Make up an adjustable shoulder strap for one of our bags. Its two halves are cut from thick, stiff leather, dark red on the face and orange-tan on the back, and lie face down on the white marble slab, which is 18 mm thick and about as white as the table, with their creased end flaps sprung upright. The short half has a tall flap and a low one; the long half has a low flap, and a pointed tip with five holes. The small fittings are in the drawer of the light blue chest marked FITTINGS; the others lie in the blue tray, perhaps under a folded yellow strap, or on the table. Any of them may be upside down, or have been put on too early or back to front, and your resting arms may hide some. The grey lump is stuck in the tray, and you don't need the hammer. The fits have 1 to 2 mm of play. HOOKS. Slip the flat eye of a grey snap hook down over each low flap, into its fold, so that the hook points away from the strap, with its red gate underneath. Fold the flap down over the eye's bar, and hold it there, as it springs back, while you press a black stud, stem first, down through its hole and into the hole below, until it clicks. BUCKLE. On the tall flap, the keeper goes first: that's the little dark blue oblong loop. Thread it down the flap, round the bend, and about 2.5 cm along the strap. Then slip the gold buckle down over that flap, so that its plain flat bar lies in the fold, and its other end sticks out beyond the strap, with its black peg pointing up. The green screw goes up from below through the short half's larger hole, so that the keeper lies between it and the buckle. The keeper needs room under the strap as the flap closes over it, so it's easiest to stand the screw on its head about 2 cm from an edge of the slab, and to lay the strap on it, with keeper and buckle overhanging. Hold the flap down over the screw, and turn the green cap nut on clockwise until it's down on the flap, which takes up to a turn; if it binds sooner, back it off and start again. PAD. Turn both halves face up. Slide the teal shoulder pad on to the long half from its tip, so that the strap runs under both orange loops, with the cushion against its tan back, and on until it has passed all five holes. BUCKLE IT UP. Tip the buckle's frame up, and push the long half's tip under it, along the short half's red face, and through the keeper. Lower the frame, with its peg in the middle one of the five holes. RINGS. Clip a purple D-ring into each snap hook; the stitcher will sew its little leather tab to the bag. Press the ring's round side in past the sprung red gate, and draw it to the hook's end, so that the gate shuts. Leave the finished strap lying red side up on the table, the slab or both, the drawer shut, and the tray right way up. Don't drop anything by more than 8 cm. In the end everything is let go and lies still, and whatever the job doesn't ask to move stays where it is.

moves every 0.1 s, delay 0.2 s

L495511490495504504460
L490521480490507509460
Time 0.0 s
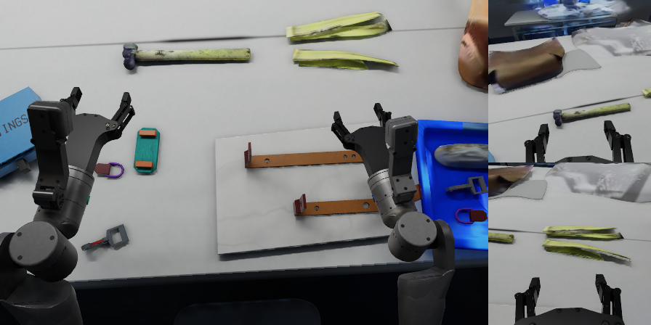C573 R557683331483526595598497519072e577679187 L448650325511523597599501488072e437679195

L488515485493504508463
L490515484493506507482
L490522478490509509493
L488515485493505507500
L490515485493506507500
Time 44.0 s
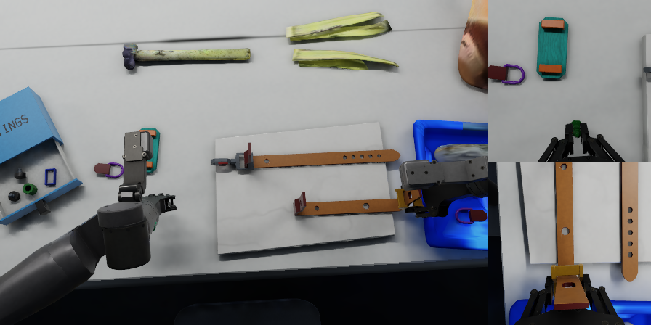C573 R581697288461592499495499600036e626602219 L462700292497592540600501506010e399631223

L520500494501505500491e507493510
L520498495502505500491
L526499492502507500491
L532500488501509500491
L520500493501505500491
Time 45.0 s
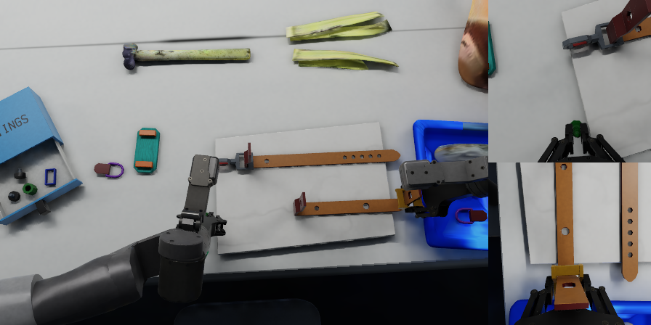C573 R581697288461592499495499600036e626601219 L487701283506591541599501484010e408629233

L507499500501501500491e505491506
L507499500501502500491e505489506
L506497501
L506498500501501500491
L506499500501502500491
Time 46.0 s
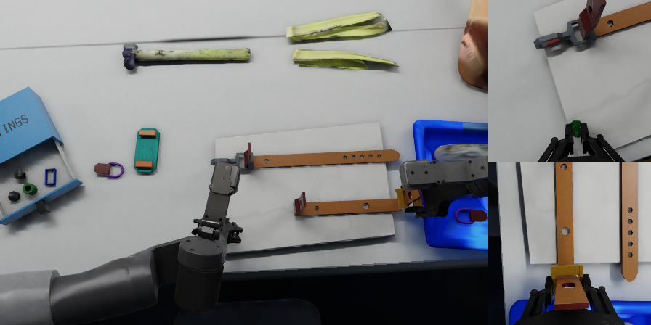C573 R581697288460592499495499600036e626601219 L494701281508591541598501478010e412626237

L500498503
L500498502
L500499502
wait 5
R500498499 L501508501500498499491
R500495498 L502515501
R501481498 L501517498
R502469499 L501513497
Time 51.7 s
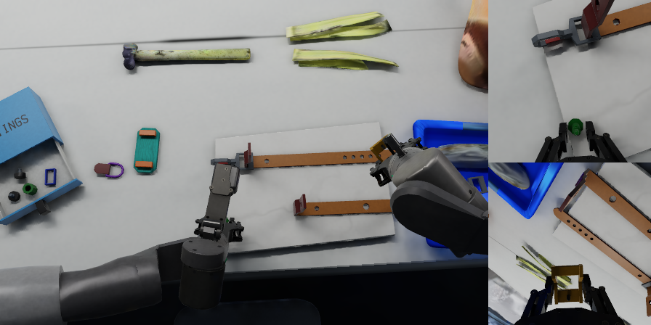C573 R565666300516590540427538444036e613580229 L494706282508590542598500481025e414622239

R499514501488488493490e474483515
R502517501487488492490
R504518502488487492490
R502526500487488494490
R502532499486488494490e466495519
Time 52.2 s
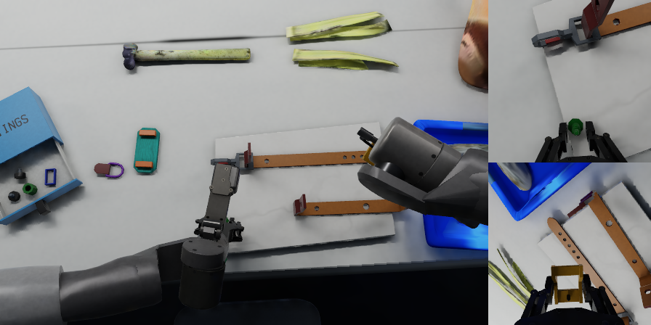C573 R565673300522595524448532421036e601577237 L494706282508590542598500481025e414622239

R502535501487488494490e463499520
R504535501488488494490
R503524500492493497490
R503525500492493497490
R501528502490491497490e487524515
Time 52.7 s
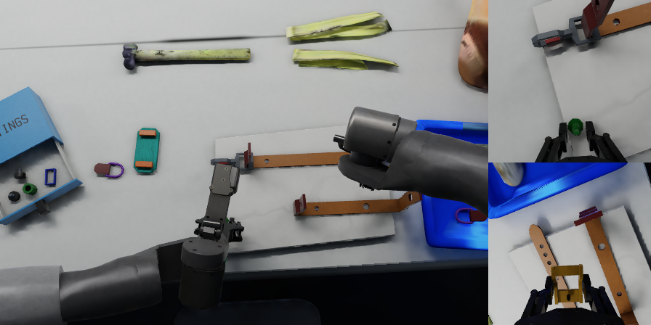C573 R565688300527596508469516406036e587578245 L494706282508590542598500481025e414622239

R501527500491492497490e491527513
R499523499494495499490
R499519500495495499490
R501516500495496498490
R501513501496496498490e501519505
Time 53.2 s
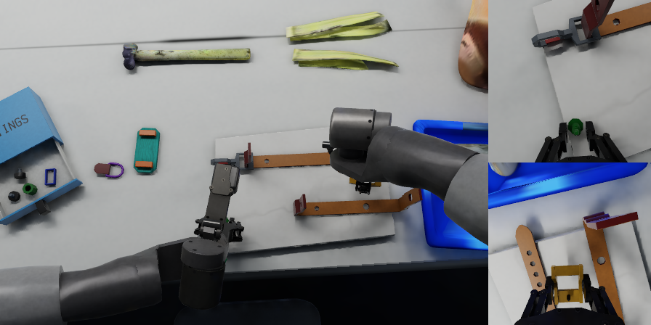C573 R565699300531595499482505402036e581587250 L494706282508590542598500481025e414622239

R501511501497497499490e506519503
R498511498498499501490
R500509500
R500508501
R500508501
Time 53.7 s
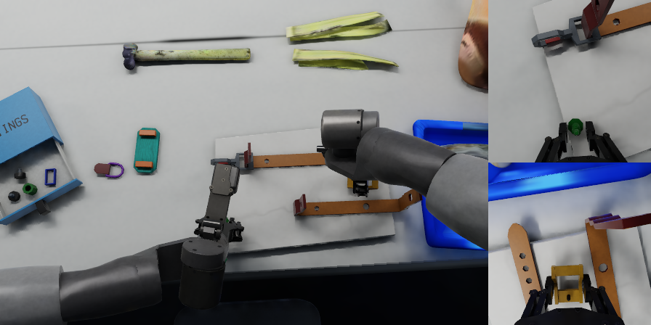C573 R565705299534594495487499401036e579593252 L494706282508590542598500481025e414622239

R499507501
R499504501500499500514
R499502501500499500512
R500501501500500500509
hold
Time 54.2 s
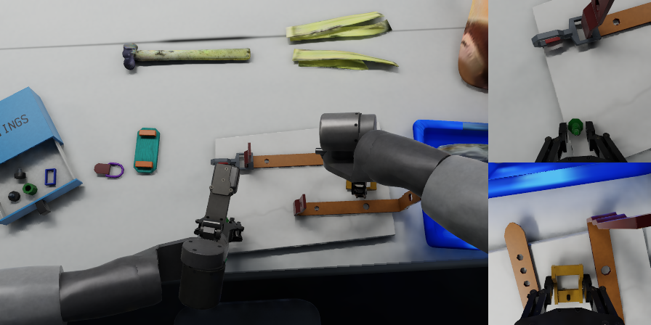C573 R565707299534594495487499401042e579595253 L494706282508590542598500481025e414622239

hold
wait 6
R495486501 L499492497
R490472502 L498485493
R484477491501495499500 L498480493
R481491477501490498500 L498480493
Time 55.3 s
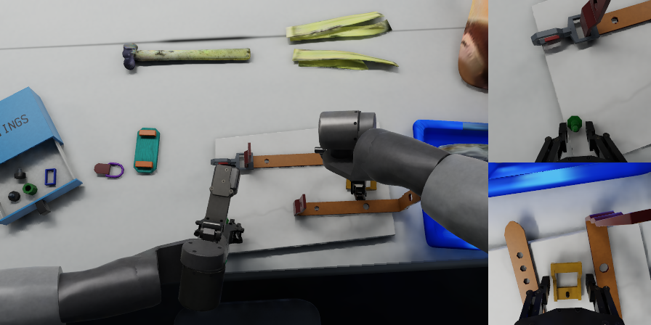C573 R564704299534594494487499401047e578594253 L494705281508590542598500481025e413622239

R487499478499492499500 L498486496
R489498481499493499500 L484492504500505502517
R488498480500492498500 L471494510498511505517
R487499478500492499500 L469494513498509505511
R493499489500496499500 L469494514498509504500
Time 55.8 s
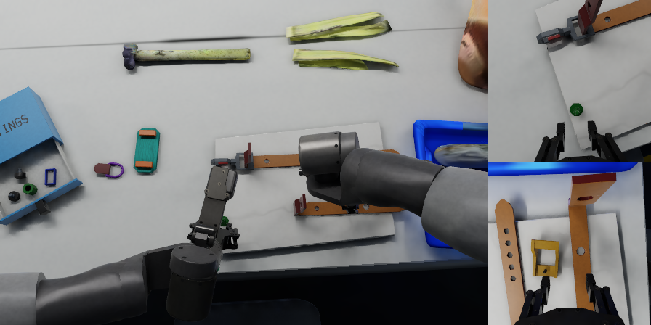C573 R557700291536593499500499400047e578588251 L491698279509591540597501474035e409618236

R499499497 L466496513498511505500
L467496513498509505500
L469497512498509504500
L466498513498511504500
L468499511498509504500
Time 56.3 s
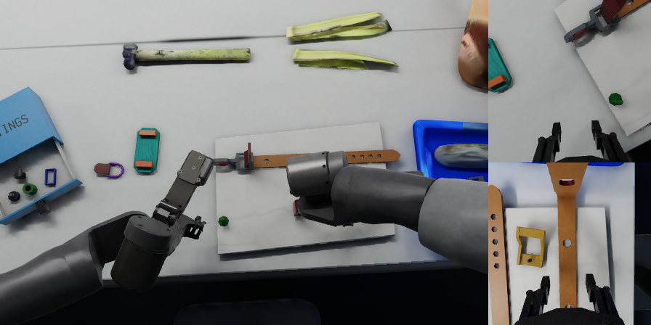C573 R555700286537593501505499400047e578587251 L476696283510594534589507455041e401612230

L468500511497509504500
L466500512497512504500
L468499512498509504500
L469499511498508503500
L467499512497511503500
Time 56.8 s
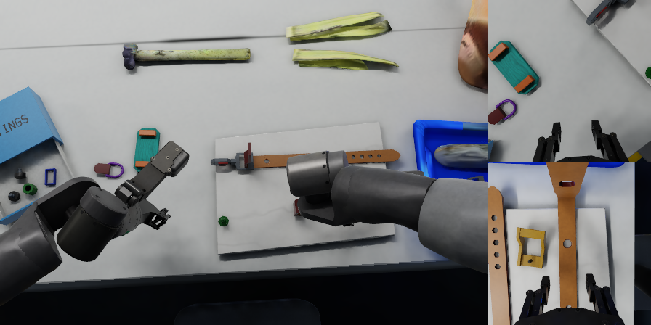C573 R555700287537593501505499400047e578587251 L460696288510596527577510437041e395610224

L469500511497509503500e498481497
L469500510497509503500e501475499
L464499513498512504500
L467498512498509504500
L469499511497509503500
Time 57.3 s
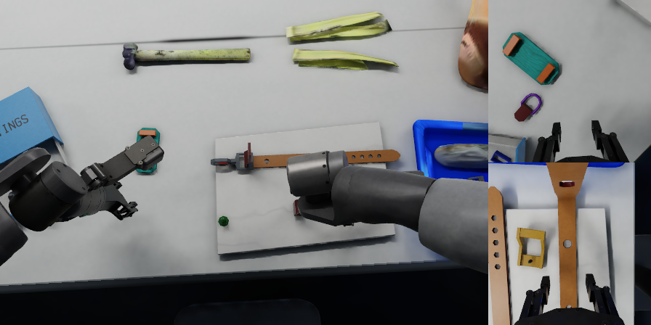C573 R555700287537593501505499400047e578587251 L446696293511597521562510422041e394604222

L467500512497512503500
L467500511498510503500
L468500511498510502500
L466501512497512502500
L468501512498509502500
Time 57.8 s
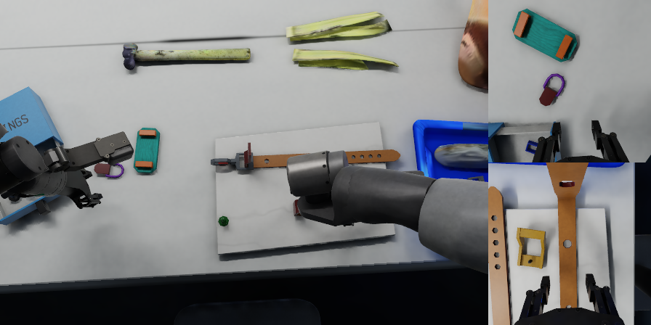C573 R555700287537593501505499400047e578587251 L431696297510599514544508411041e396597222

L469503511498509502500e501511503
L468505511498511502500e501514505
L471507509497509500500
L483504506498505501500
L486505505499504501500
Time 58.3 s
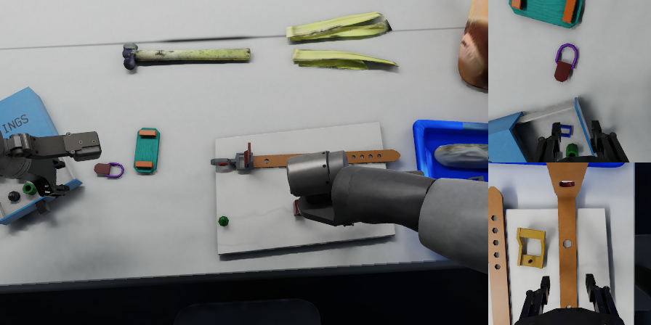C573 R555700287537593501505499400047e578587251 L416697302510599507524504403041e397599225

L486506504499505501500
L483506503499504501500
L487505503498504501500
L489505502499503501500
L491504502499503500500e501508502
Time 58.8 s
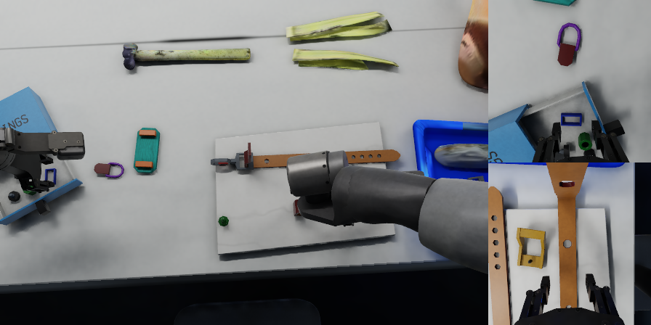C573 R555700287537593501505499400047e578587251 L409699304510599504515503401041e399601227

L491504502
L492504503499501500500
L493504502499503501500
L494503502
L496502500
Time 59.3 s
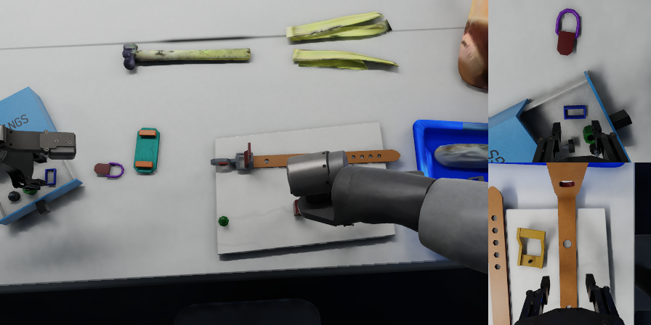C573 R555700287537593501505499400047e578587251 L405700305510600502510501400041e400604229

L498501499
L499501499
L499501499
L499501499
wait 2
R503505500501501501500 L500508499
R506510500 L501513498
R506513497 L501514499
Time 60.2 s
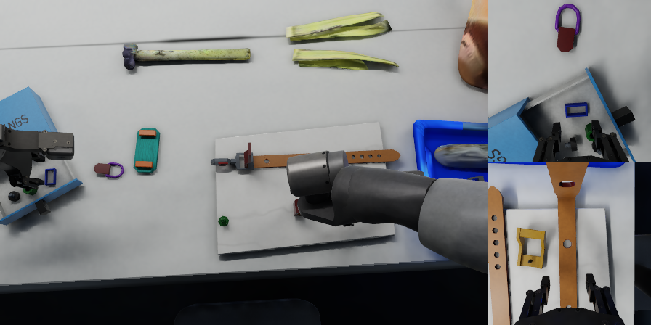C573 R555700287537593502505500400047e578587251 L404701305509600501509501400041e401605230

R504511498 L502511500
R503507499 L502506501
R502506500 L501505501
R502507500 L501506502
R503508499 L501507501
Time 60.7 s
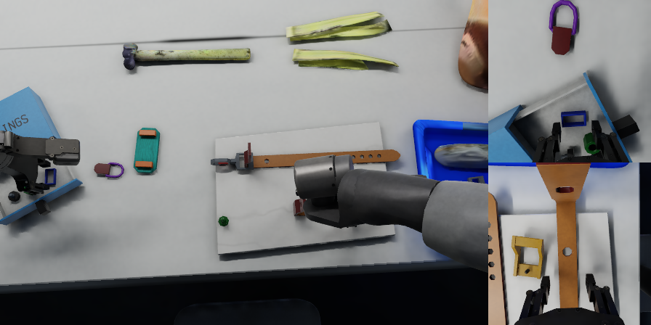C573 R558704287537593502504500400047e580590251 L404706304509600501509500400041e402607230

R503508500 L502507502
R503507500 L501506502
R501504500500500500466 L501503502501500499481
R500502500500500500466 L501501502501500499481
R500501500500500500478 L501500501500500500487
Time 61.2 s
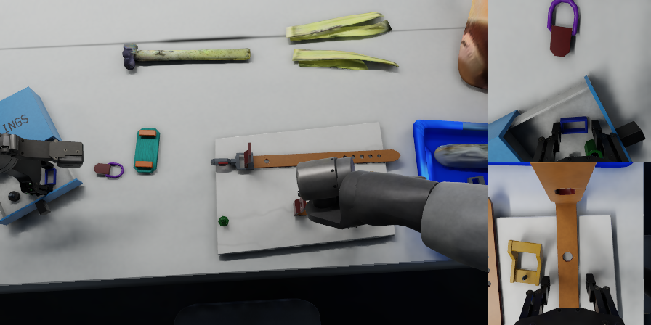C573 R559707287537593501504500400042e580591252 L404710304509600501509500400038e402609231

R500501500500500500489 L501500501500500500489
R500501500500500500489 L500500501500500500489
R500501500500500500489 L500500501500500500489
hold
hold
